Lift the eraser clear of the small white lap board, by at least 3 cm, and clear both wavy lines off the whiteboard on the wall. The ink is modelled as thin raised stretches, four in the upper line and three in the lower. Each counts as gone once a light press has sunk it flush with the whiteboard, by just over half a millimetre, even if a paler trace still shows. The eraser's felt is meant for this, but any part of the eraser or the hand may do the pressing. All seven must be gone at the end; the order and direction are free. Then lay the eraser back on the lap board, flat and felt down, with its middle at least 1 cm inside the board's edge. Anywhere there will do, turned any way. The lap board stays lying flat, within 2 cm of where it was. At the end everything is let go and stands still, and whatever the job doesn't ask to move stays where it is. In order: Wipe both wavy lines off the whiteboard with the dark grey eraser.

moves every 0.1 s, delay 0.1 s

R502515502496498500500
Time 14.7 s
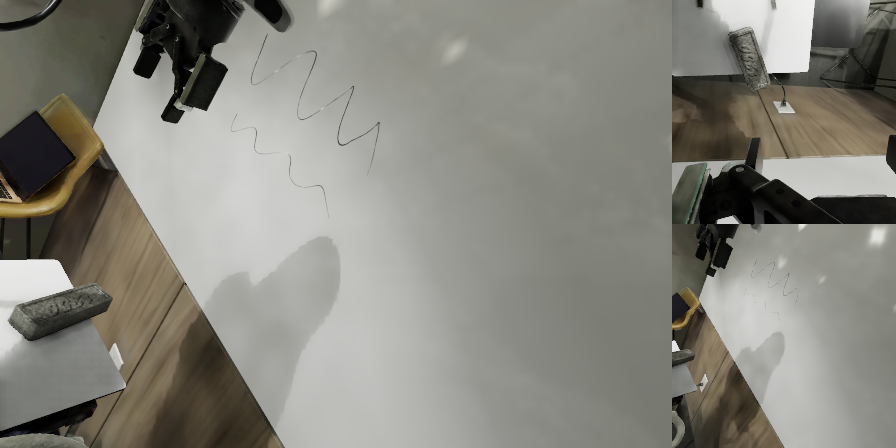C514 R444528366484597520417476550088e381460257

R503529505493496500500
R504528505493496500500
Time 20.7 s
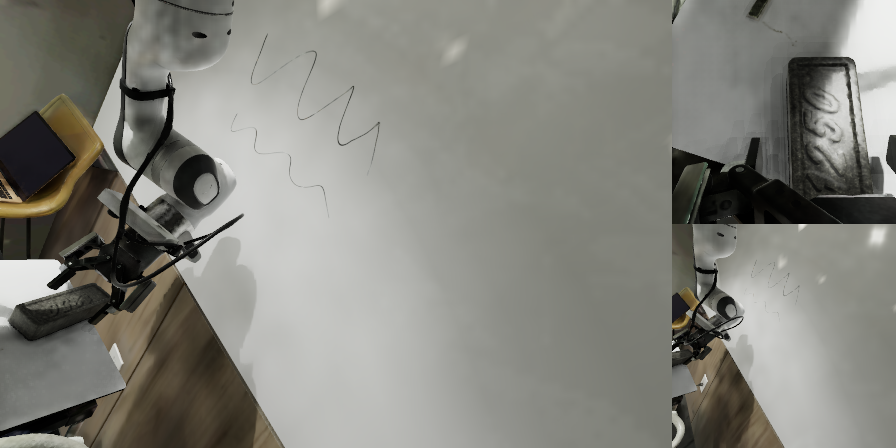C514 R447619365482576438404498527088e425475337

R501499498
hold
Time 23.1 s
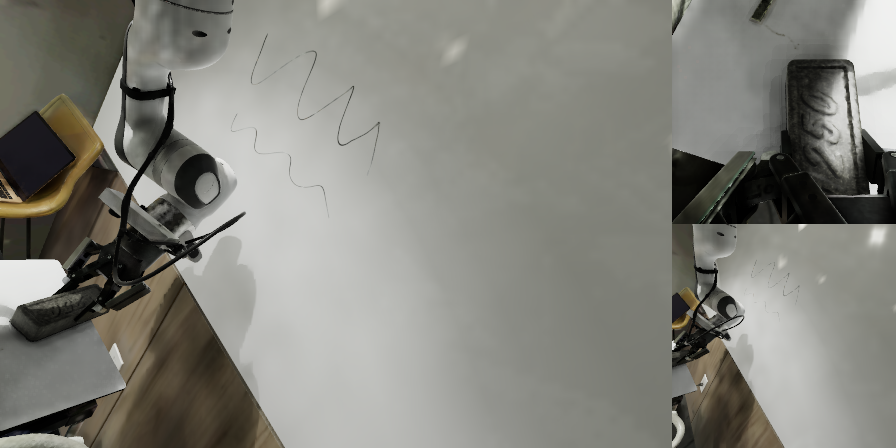C514 R448618365482576438404499527049e425474337

R504428501516503491490
R507419499521504488490
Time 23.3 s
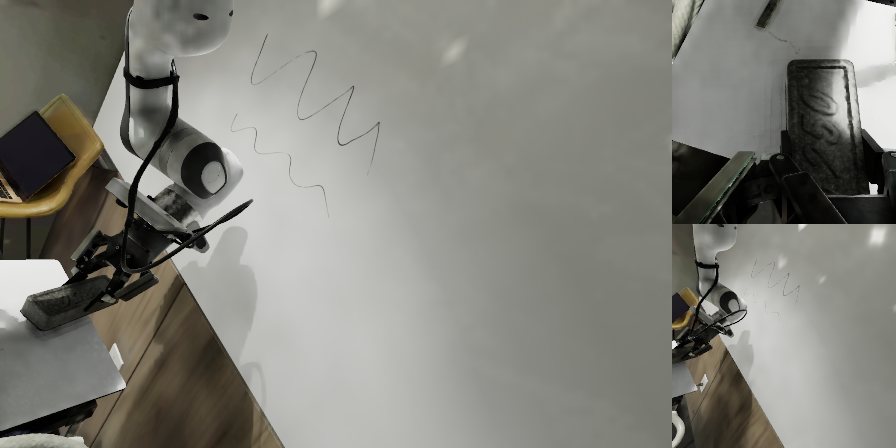C514 R449611366483579440404500527049e423470333

R509418497524505486490
R514422498526505485490
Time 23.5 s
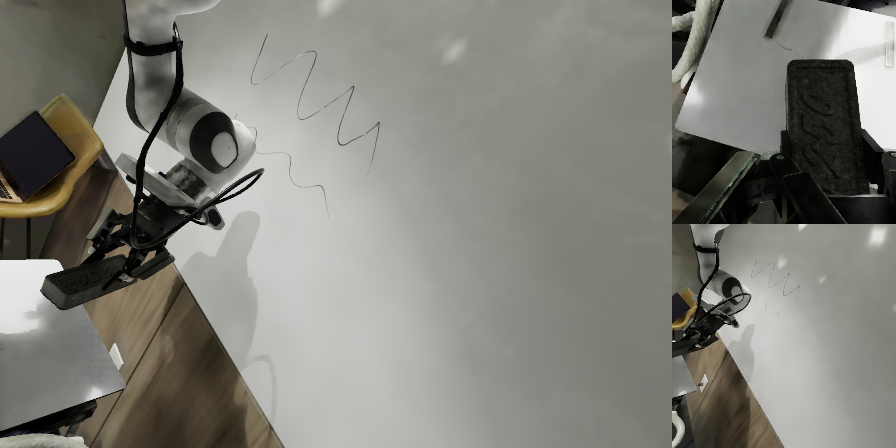C514 R451599368487584448404503529049e418463323

R519428499527505485490
R527434501527505485490
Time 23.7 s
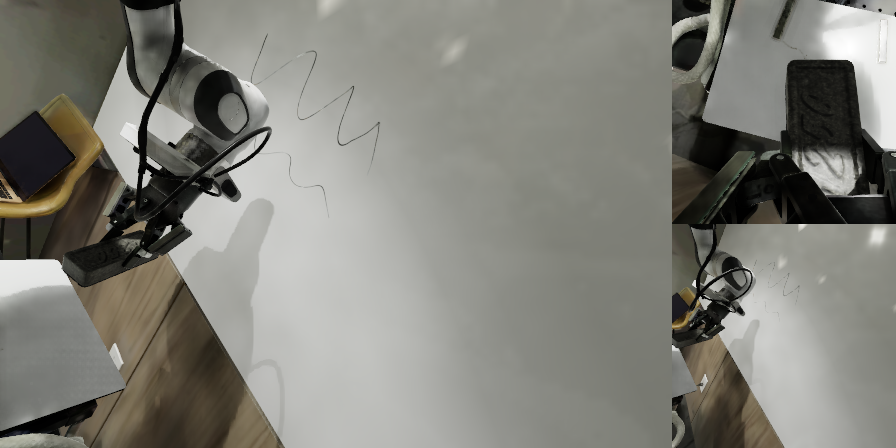C514 R454586369491591459405505532049e412457311

R533439503527505484490
R538442505526504484490
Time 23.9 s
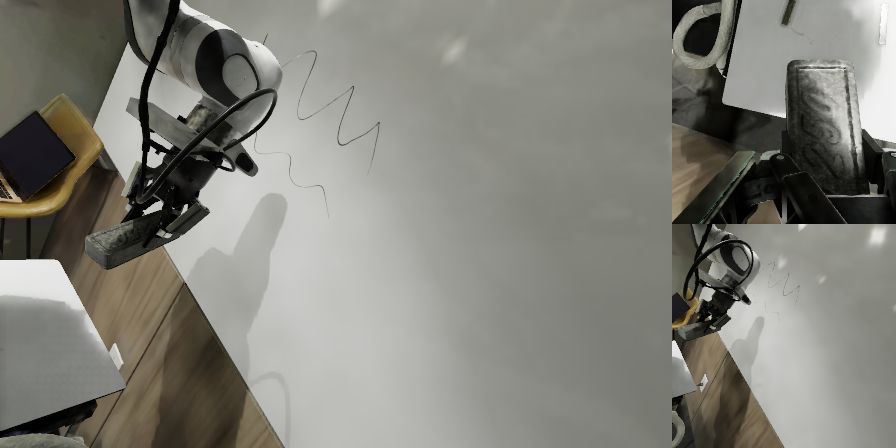C514 R458576371496596471407507535049e407453300

R542443507525504484490
R543443508524503483490
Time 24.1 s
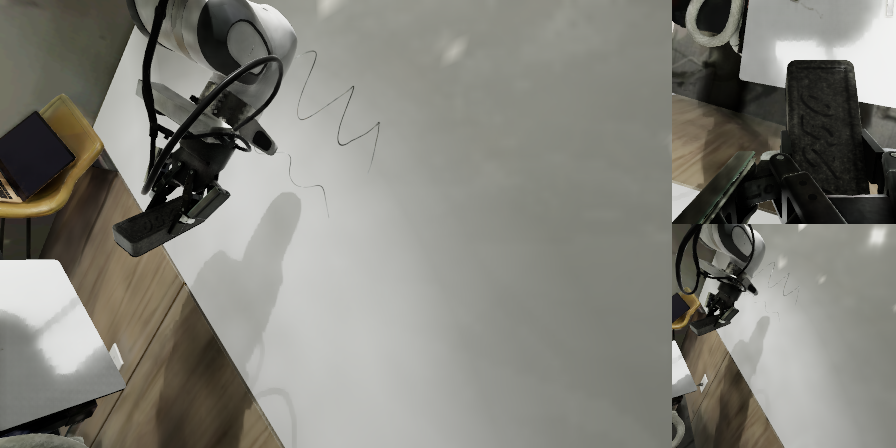C514 R464566372502599484409508539049e403452291

R545443509524503483490
R545443509524502483490
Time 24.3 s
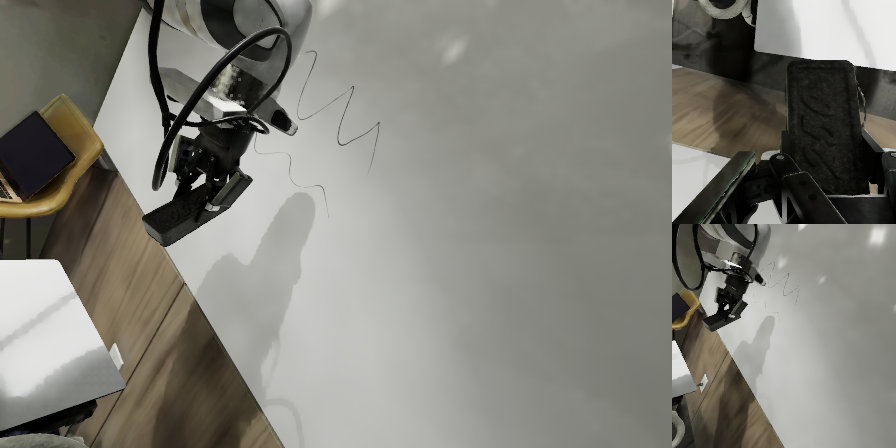C514 R470557375509600496410510543049e399452284

R545443509524502483490
R545443509523502483490
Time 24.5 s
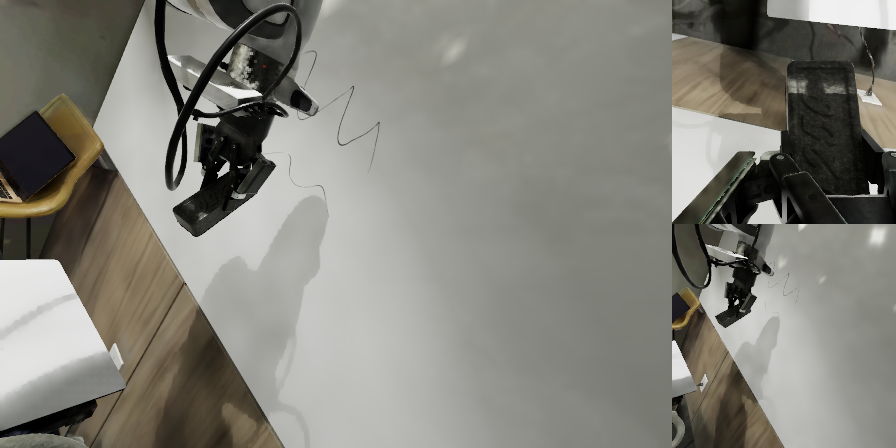C514 R477548377516598508412511547049e397452279

R545442509523502483490
R544442510523502483490
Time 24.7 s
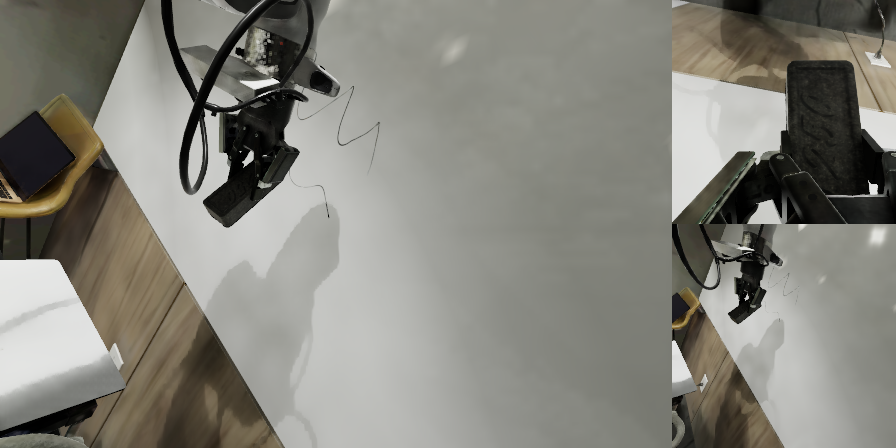C514 R484539379523595519414511550049e395453276

R544442512523503484490
R544443515523503484490
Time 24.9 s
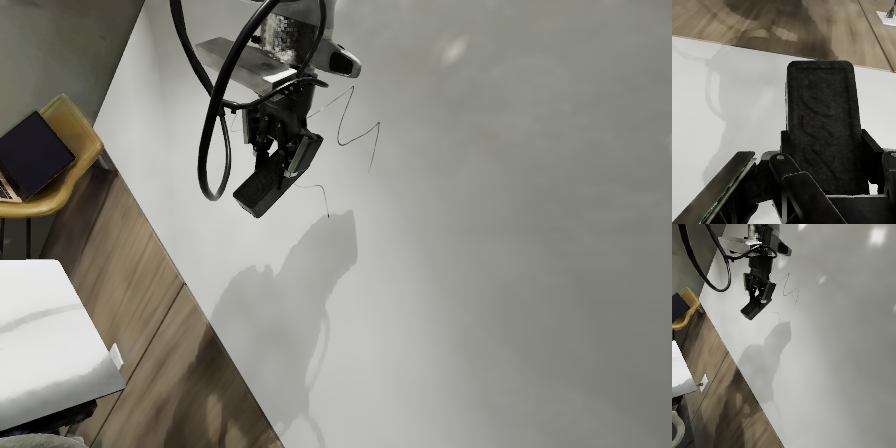C514 R491530381531590529416511554049e394453273

R545444519523503484490
R547445526522503484490
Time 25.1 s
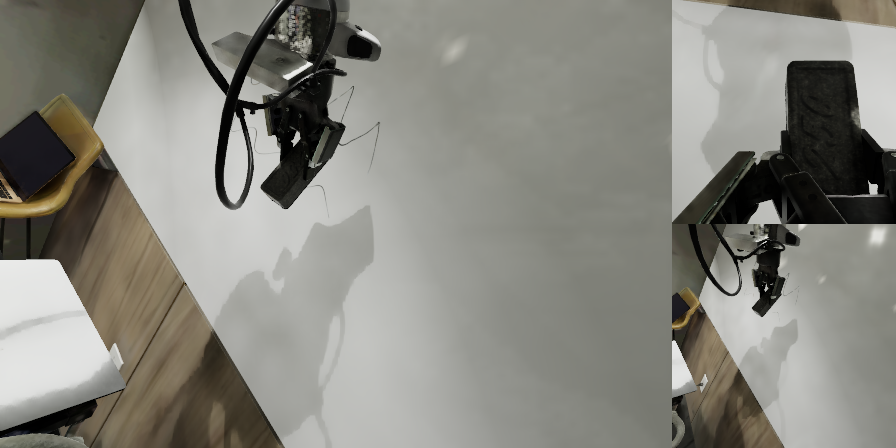C514 R497521383538584539418511557049e393454271

R548447531522503484490
R542460531517502487490
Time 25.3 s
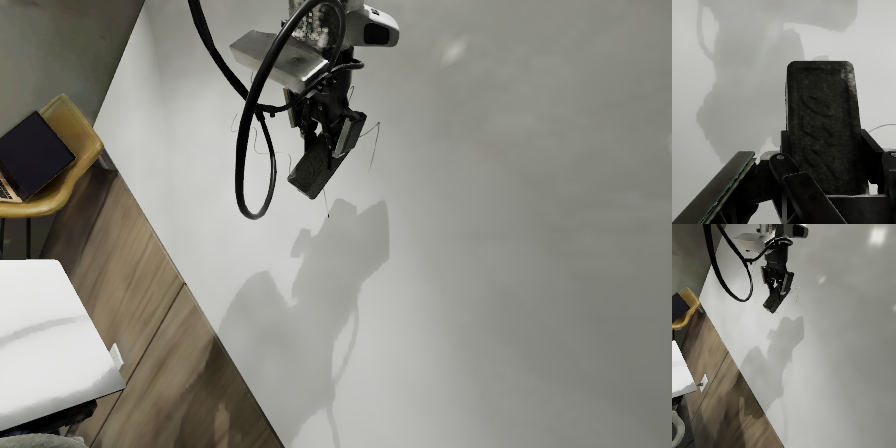C514 R504513386545575548421509560049e394454272

R533474529511500491490
R525483526507500493490
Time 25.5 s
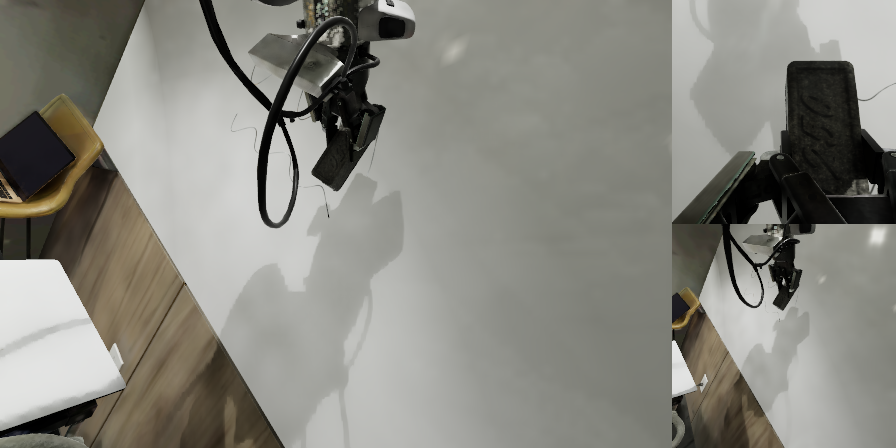C514 R509507390550568553422508562049e396453274

R520486522505499494490
R517488518504499495490
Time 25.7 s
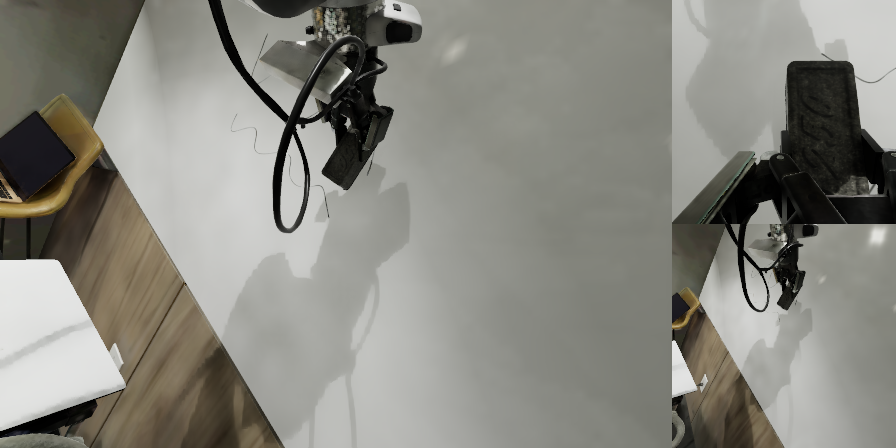C514 R512505393551566555423507563049e398453276

R515489515503499495490
R513490513503499495490
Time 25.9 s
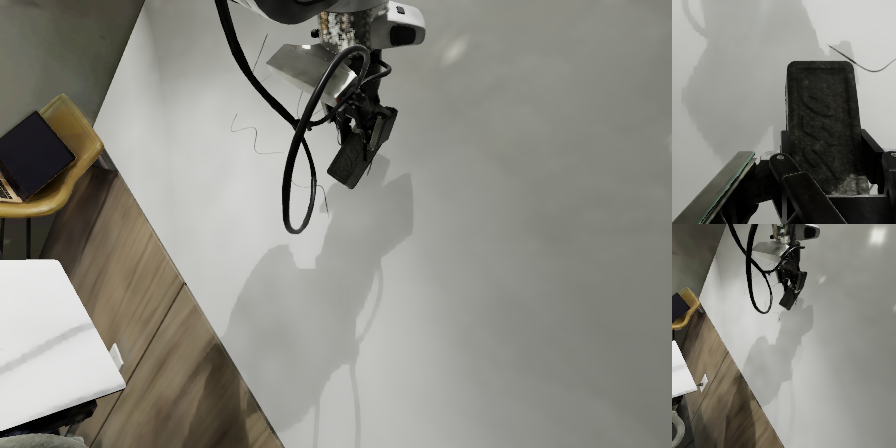C514 R514504395552565556423507563049e399452278

R512490512503499495490
R512491512503499496490
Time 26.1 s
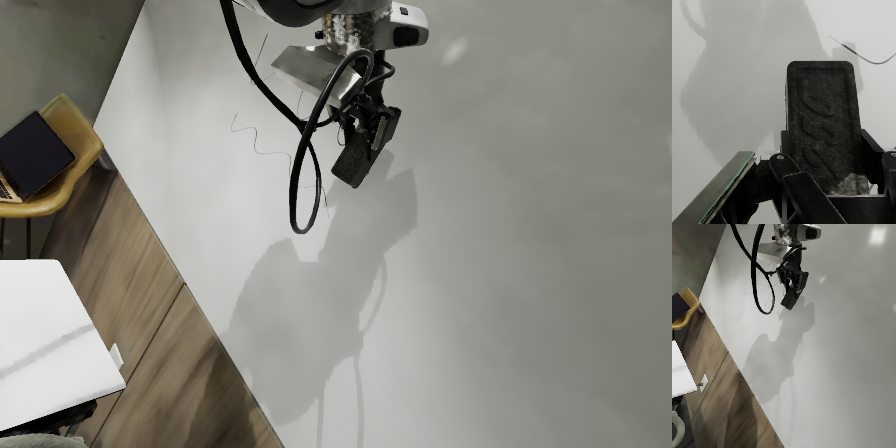C514 R515503396552564557423507563049e400452279

R512491512502499496490
R510492510502499496490
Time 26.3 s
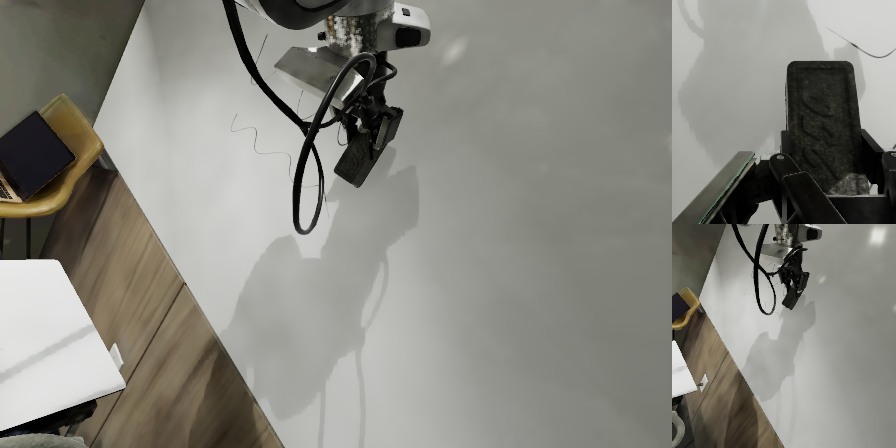C514 R516502397553563557423507564049e401452280

R508494508502499496490
R506495507501499496490
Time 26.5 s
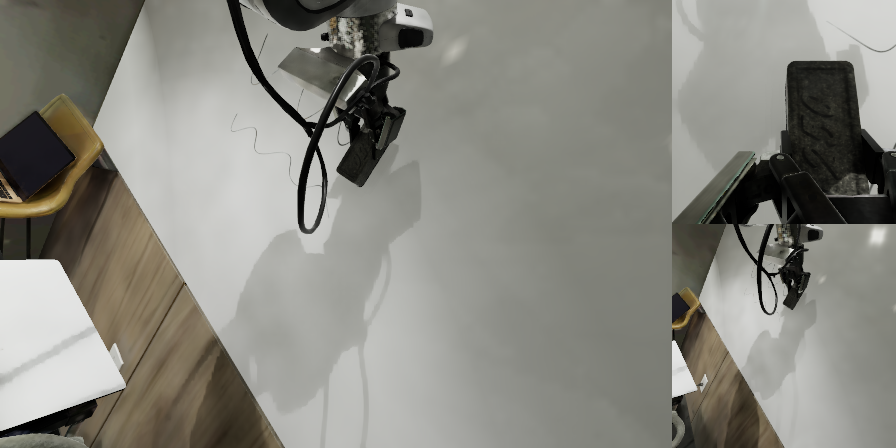C514 R516502398553563557423506564049e401452280

R505496505501499496490
R505496505501499496490
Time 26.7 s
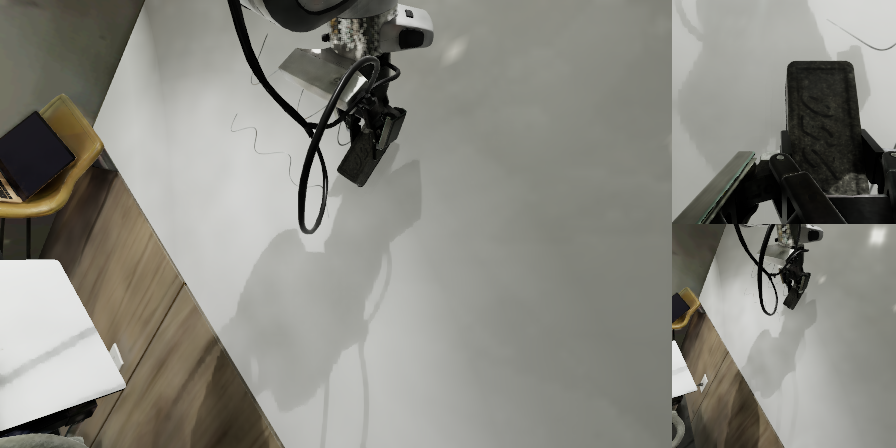C514 R517502398553563557423506564049e402452281

R505496505501499496490
R504497504501499497490
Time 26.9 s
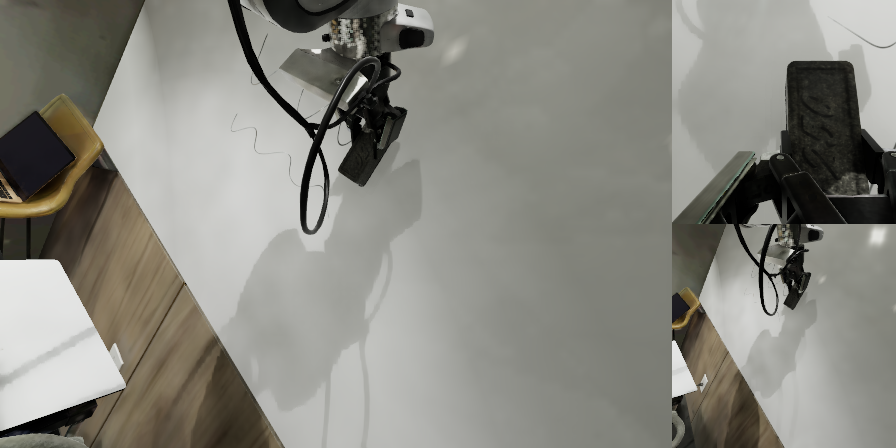C514 R517501399553562558423507564049e402452281

R503499503
R501499502
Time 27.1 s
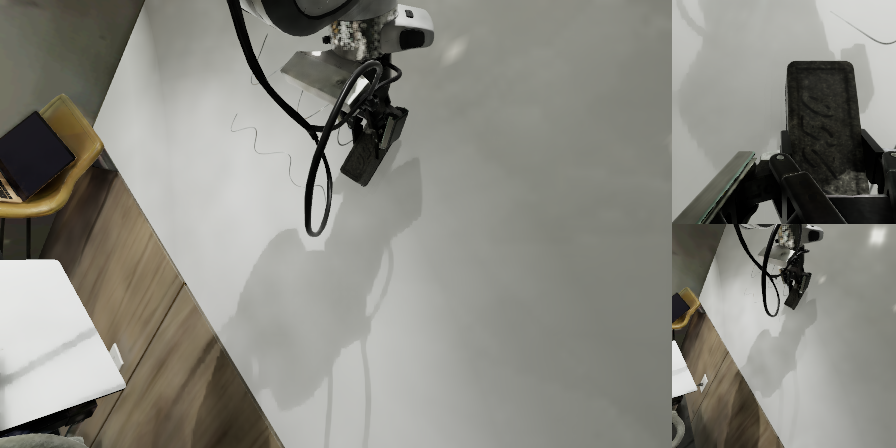C514 R518501399554561558423508563049e402452282

hold
hold
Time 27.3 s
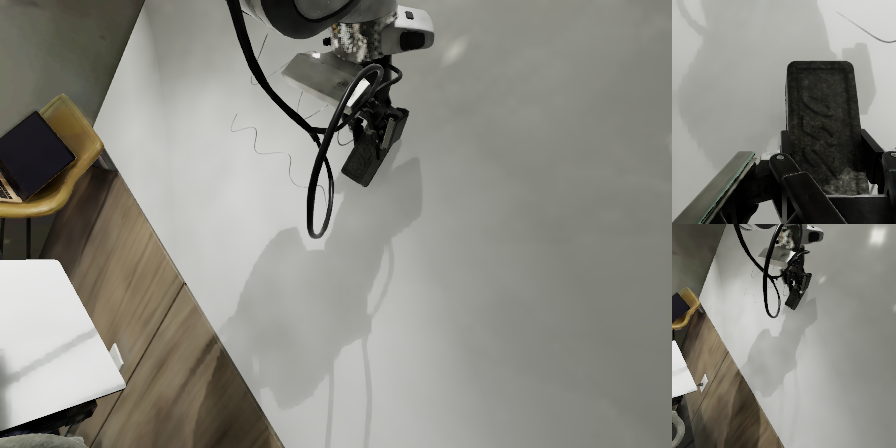C514 R518501399554560558423508563049e402452282

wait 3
R501500502
R503500504
R504500505
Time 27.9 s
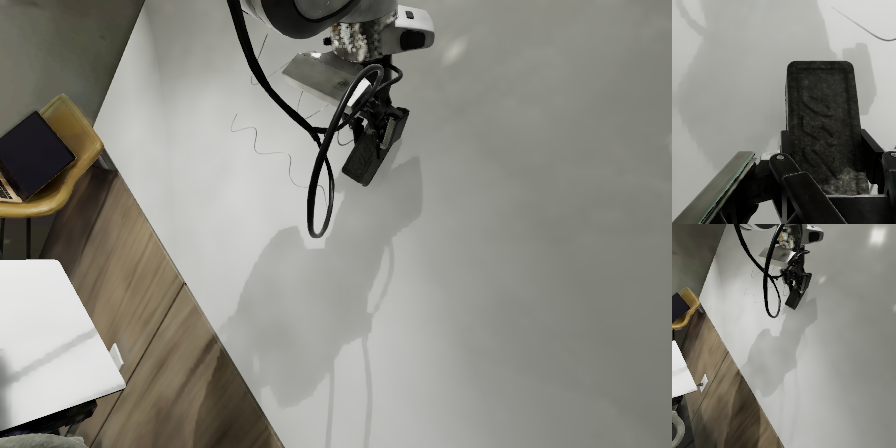C514 R518500400554560559423508563049e403452282

R506500506
R507501507
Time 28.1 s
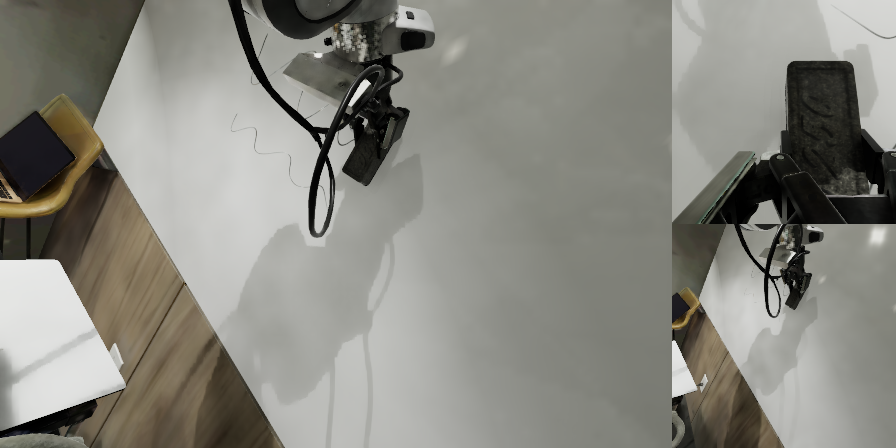C514 R518500400554560559423508563049e403452283

R507501507
R508501507
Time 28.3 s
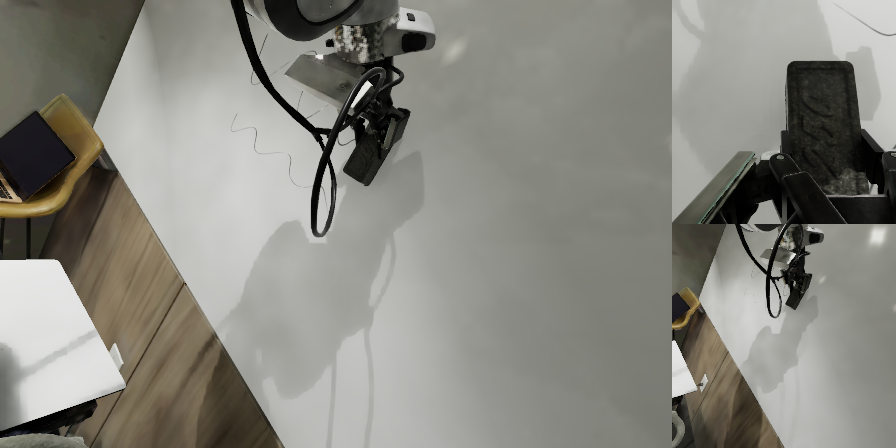C514 R519500401554560559423508563049e403452284

R509501507
R509500506
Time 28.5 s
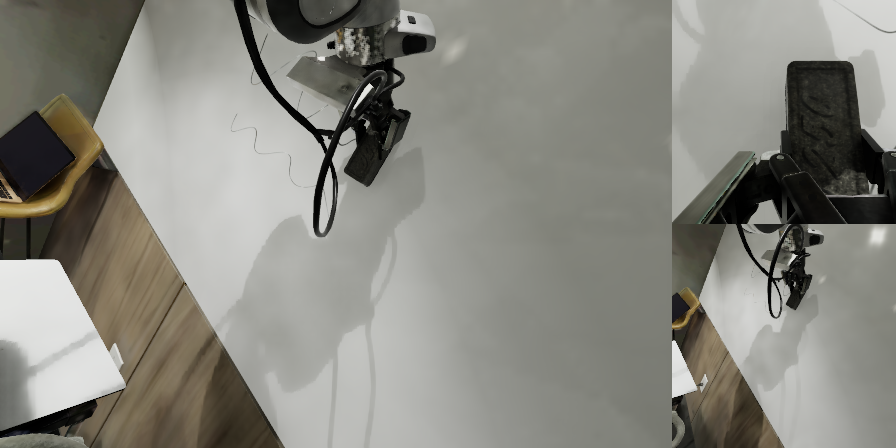C514 R519500403554560559423508563049e404452285

R509500506
R509500506
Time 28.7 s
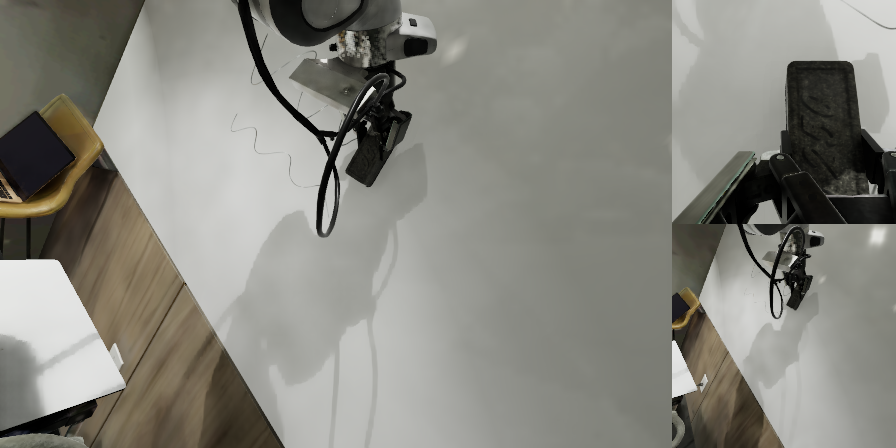C514 R520500404554560559423508563049e405452286

R508501506
R500500500
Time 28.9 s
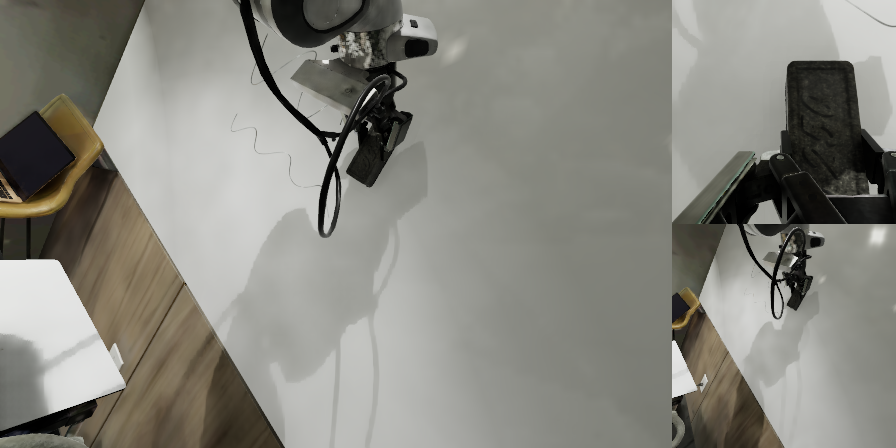C514 R521500404554560559423508563049e405452286

hold
R499500499
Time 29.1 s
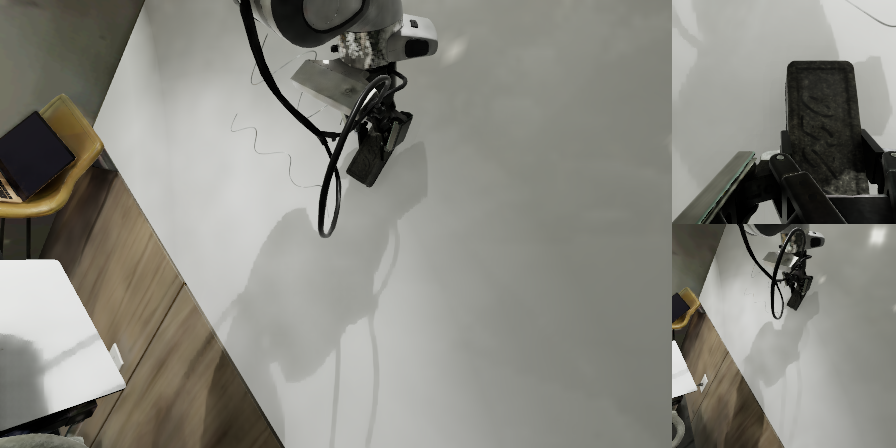C514 R521500404554560559423508563049e405452286

hold
R488497509501500501490
R477494519501501502490
R474493522501501503490
R466491530502500503490
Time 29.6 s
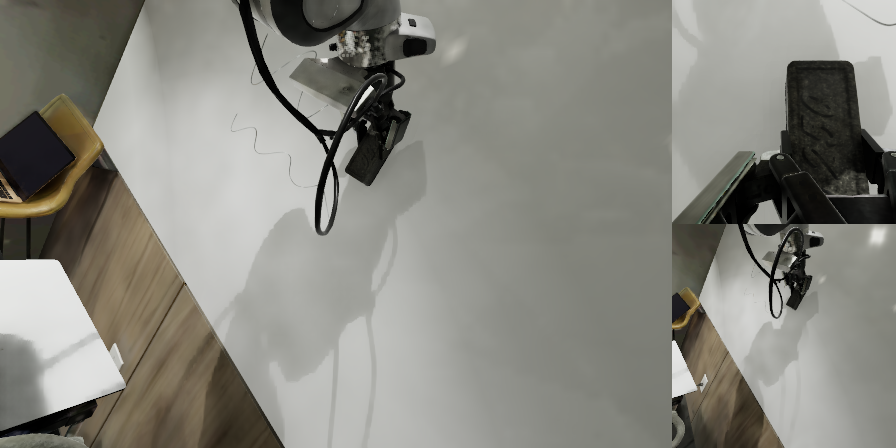C514 R519500405554560559423507563049e405452286

R461490534502500504490
R461489535502500504490
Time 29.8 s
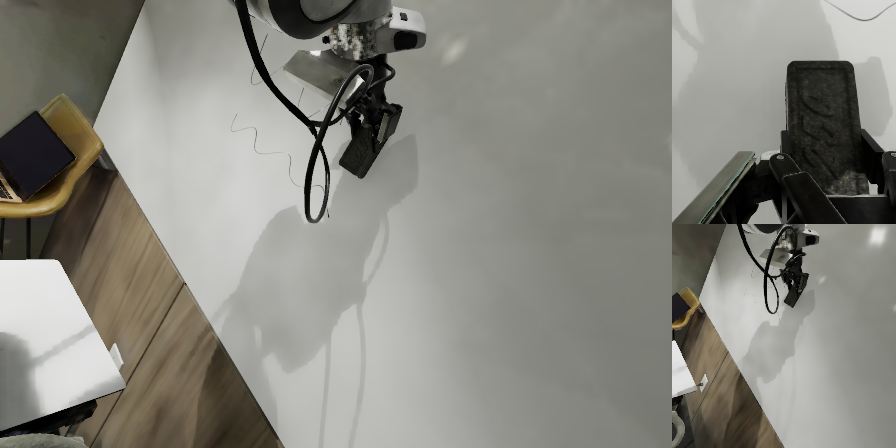C514 R515499409553560560423504563049e403452286

R460488537502500504490
R463488536502500504490
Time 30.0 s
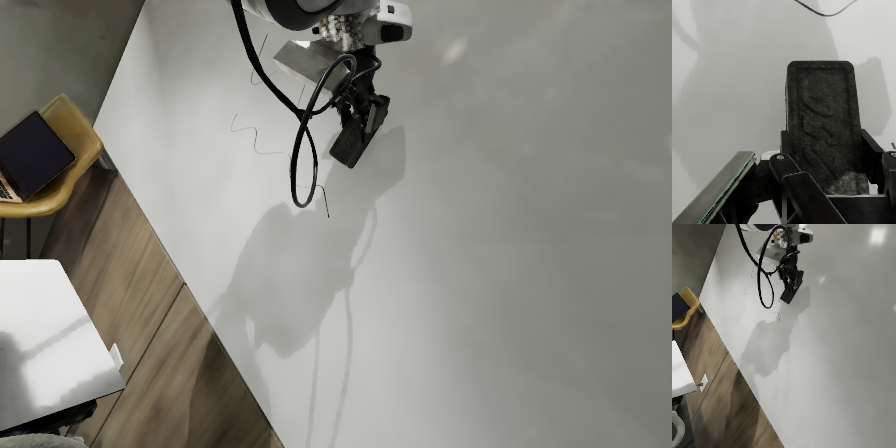C514 R508498414551560561422502563049e402452287

R466488535502501503490
R467489535502501503490
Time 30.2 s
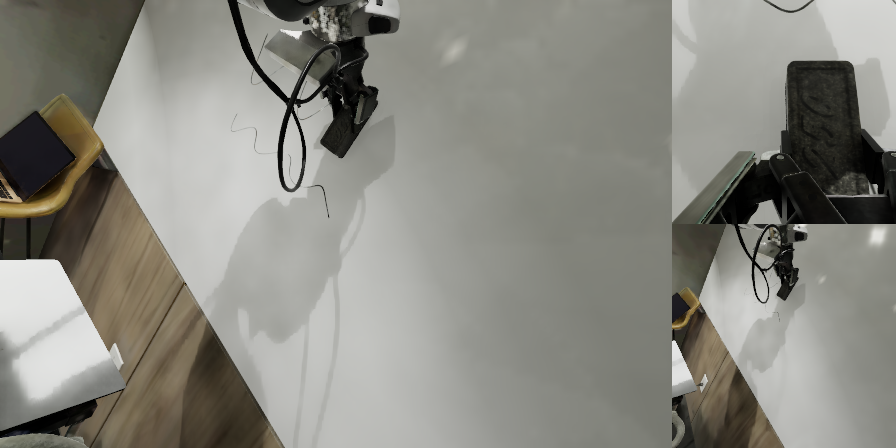C514 R502496419549560563422499563049e401452287

R467490536502501503490
R469491535502502503490
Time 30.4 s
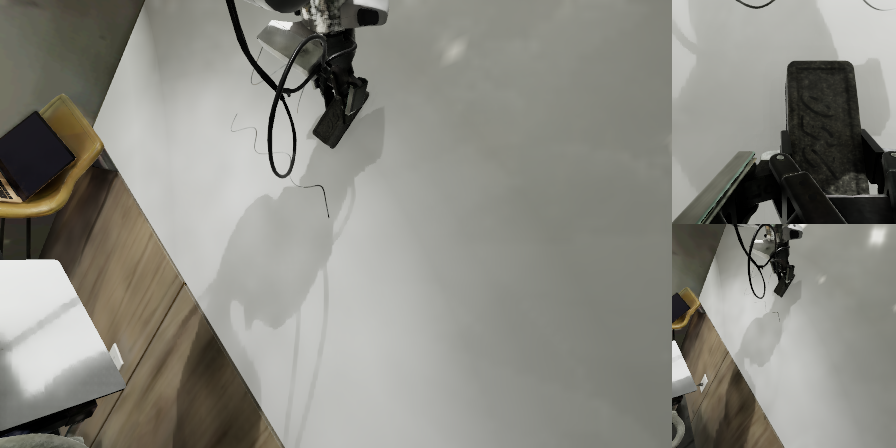C514 R496495423548560564422497562049e401452288

R472493535501502504490
R474494536501502504490
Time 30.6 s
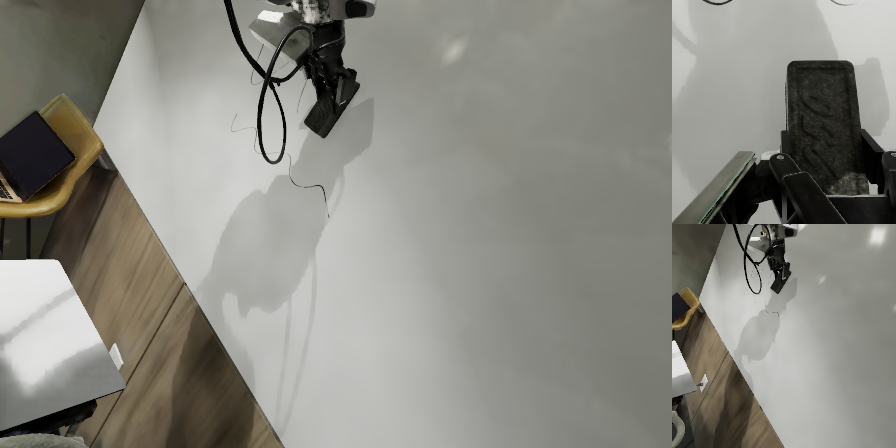C514 R490494428547559565421494561049e400452289

R477495537501502504490
R476496538502502503490
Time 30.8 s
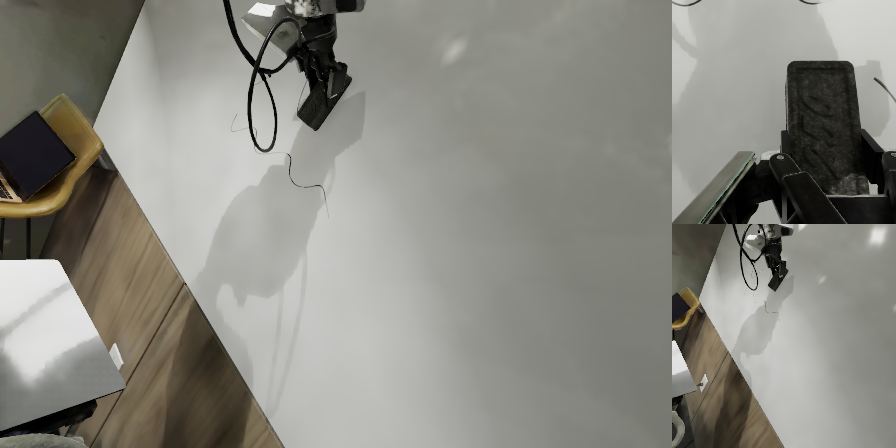C514 R485493433545560566422492561049e400452290

R474496541502502503490
R474496541502502503490
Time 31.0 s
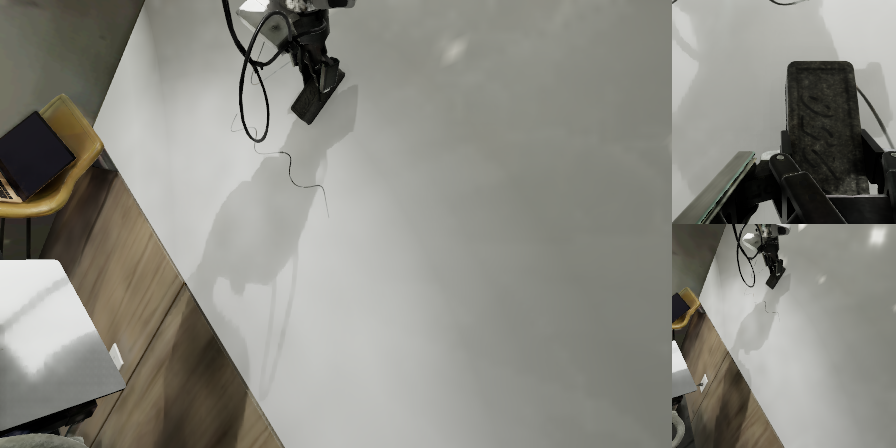C514 R480492437544560566422489562049e399452291

R472497543503502503490
R473497543503502503490
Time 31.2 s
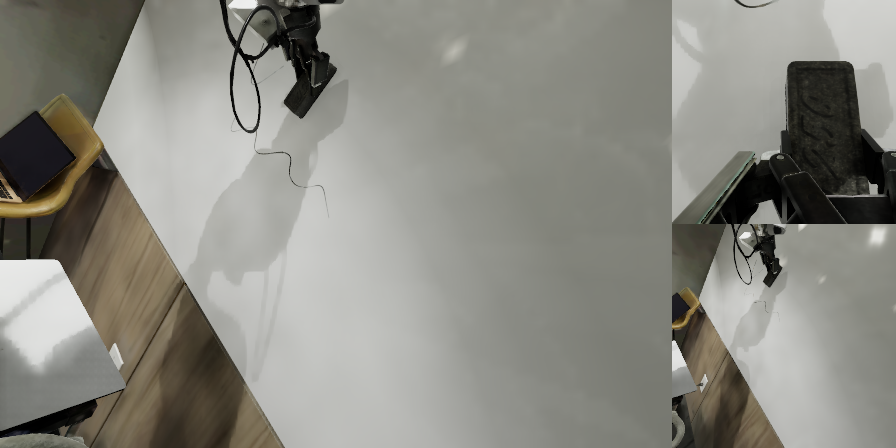C514 R475492441543560567422487562049e399452293

R475498543503501503490
R475498543503501503490
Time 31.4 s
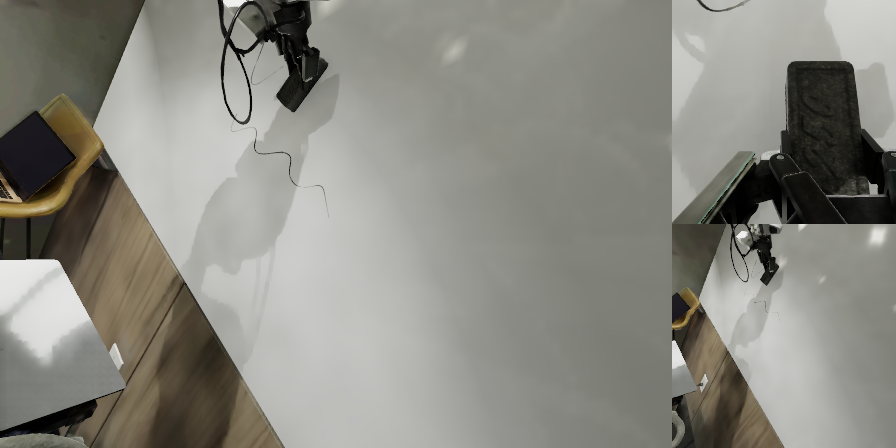C514 R469492446542560568423485561049e400452295

R475499544503501503490
R475499544503502503490
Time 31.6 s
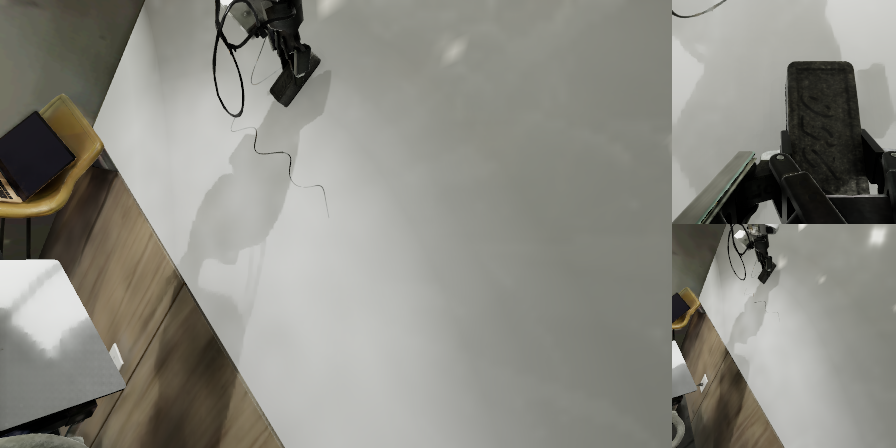C514 R464492450541560569423483561049e400452297

R474499546503501503490
R473500546504501503490
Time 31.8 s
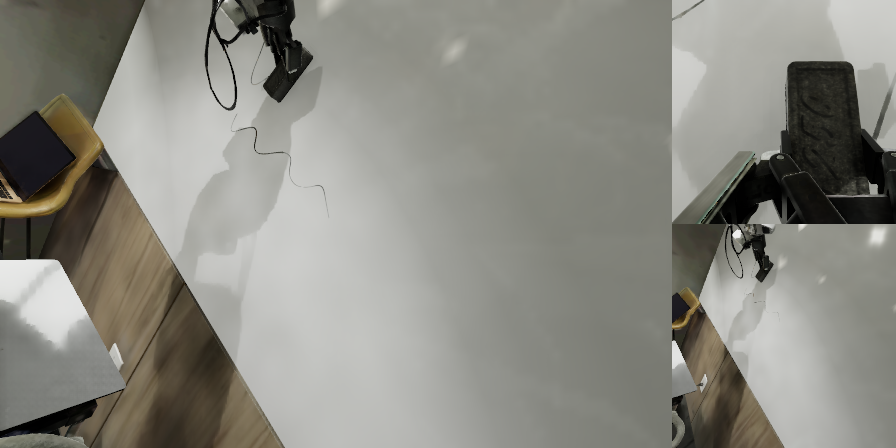C514 R459492455540560569423480561049e400453299

R474500546504501503490
R473502547504501504490
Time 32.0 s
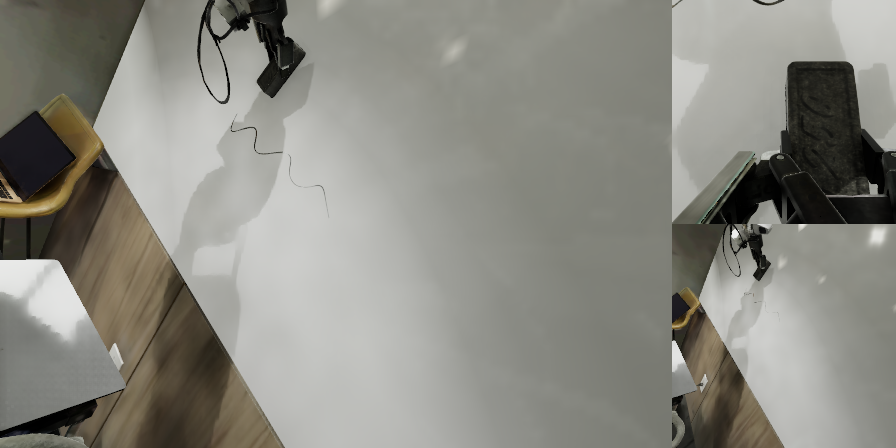C514 R453492459539560570424478561049e401453301

R473502547504501504490
R475503547504501503490
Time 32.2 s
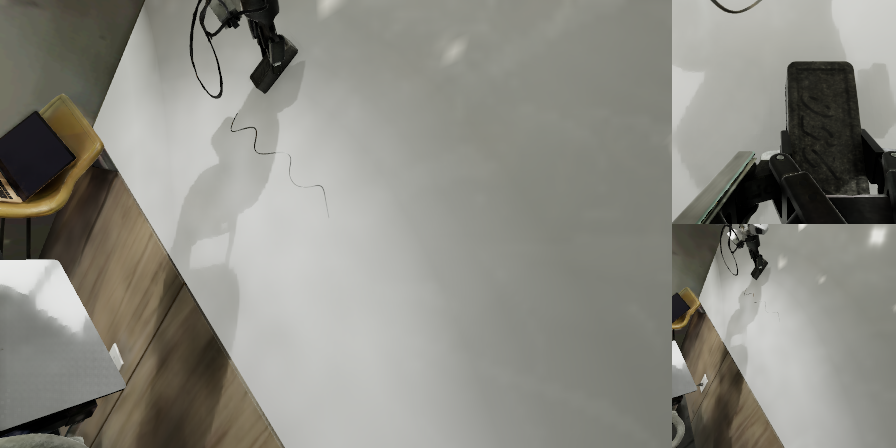C514 R447492464538559571424476561049e402454304

R475507546504501503490
R476510546504501503490
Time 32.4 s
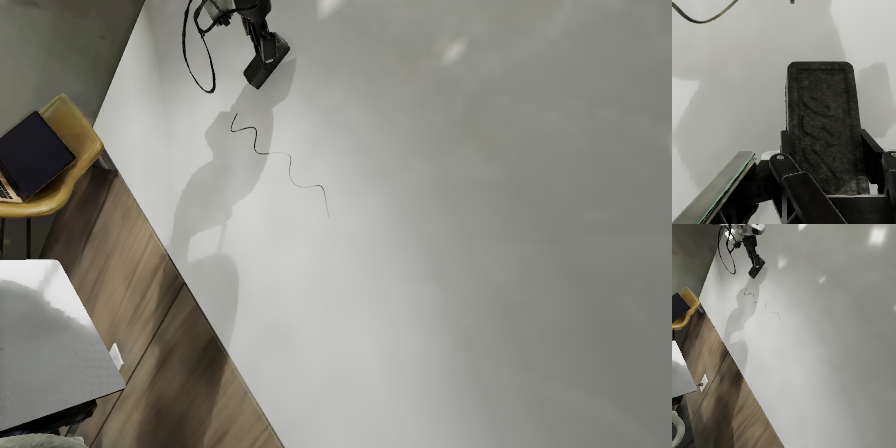C514 R442493469536559572425473560049e403454307

R478512544504502503490
R488524536503502502490
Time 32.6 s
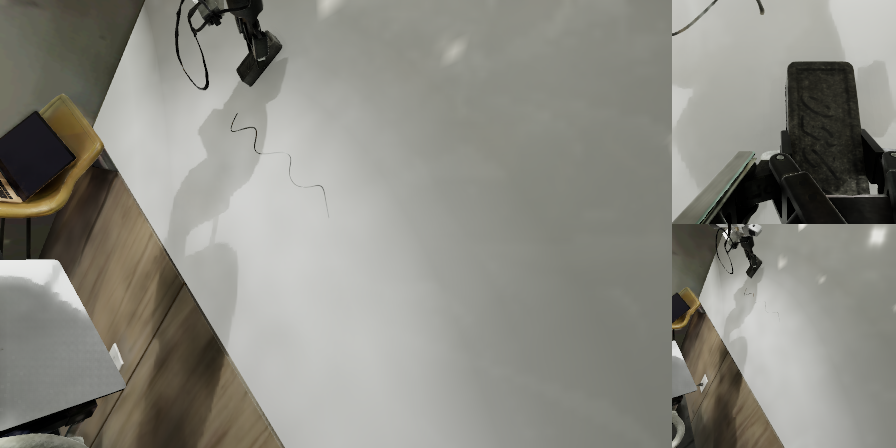C514 R436495473535558573425471559049e404455310

R498535529
R506541522
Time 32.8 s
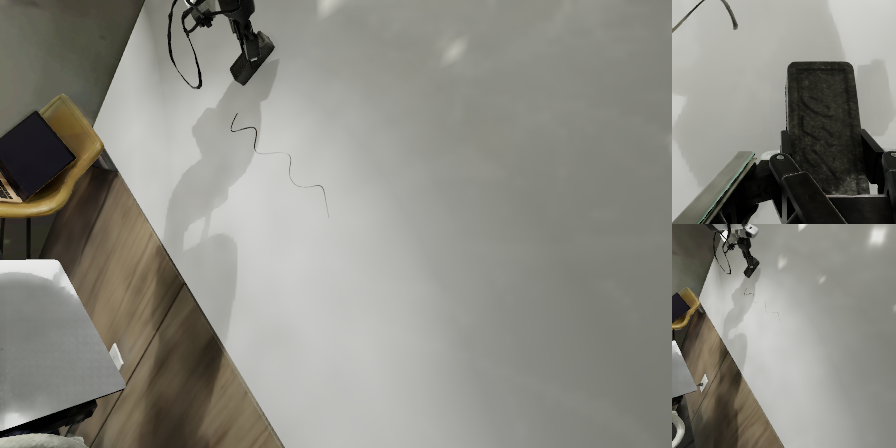C514 R432497477534558574425469559049e405456314

R514546515
R521551509
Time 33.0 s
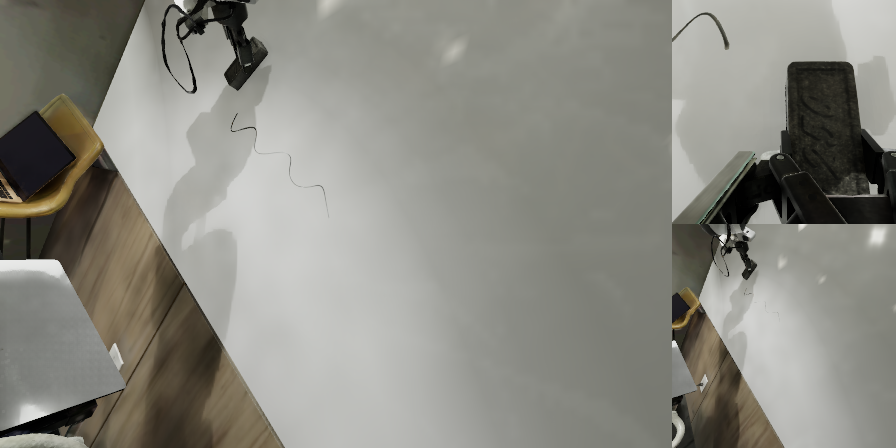C514 R430502479534558574425469559049e406457316

R526555503
R533559498499502499490
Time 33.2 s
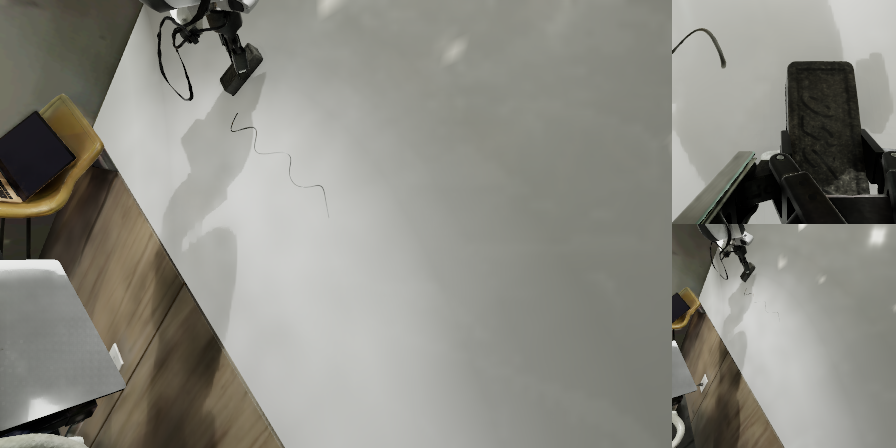C514 R429507480534557575425468558049e406458317

R538561493498503498490
R540559490497503498490
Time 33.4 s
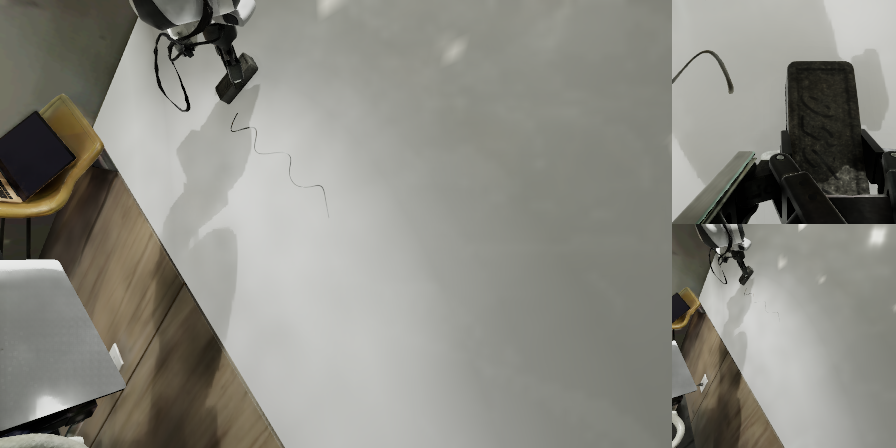C514 R429514479533557575424468557049e407458319

R549549482497504497490
R556540476496504497490
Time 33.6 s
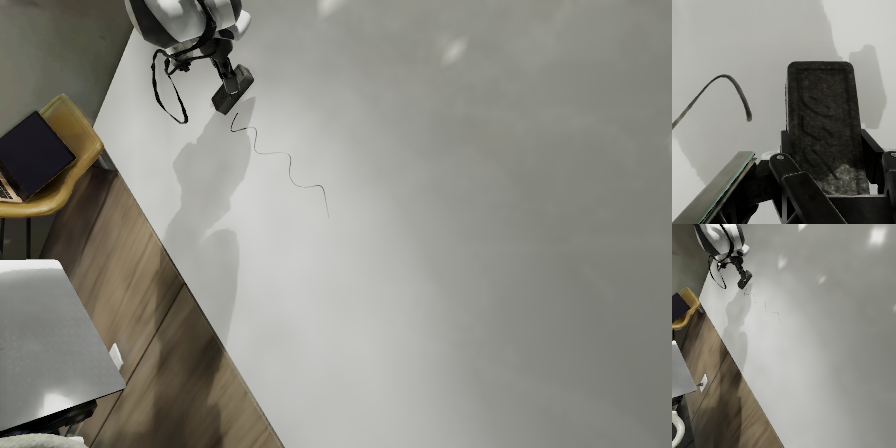C514 R431521478533557575424469557049e408459320

R560530472496505496490
R566520467496506495490
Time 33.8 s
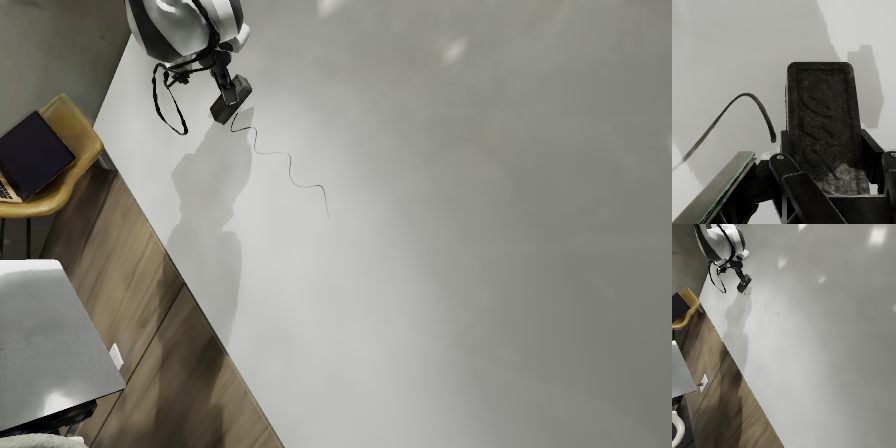C514 R434526476532558575423470556049e409459320

R571511462496506494490
R564504466497506494490
